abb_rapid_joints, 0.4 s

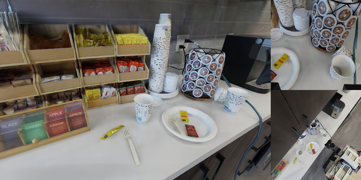R joints -3 73 70 -34 3 -4, 357 -31 231, 79 -10 -61, -6 -99 8, 33. Camera 180 544 405, 79 -39 -47, -43 -90 2
MoveAbsJ [-3.0,73.4,69.6,-34.0,3.1,-3.7], vmax, fine, tool0;
g_MoveTo 32.6;

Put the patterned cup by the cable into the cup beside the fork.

MoveAbsJ [-8.0,80.7,57.5,-12.0,9.1,-13.0], vmax, fine, tool0;
g_MoveTo 30.3;
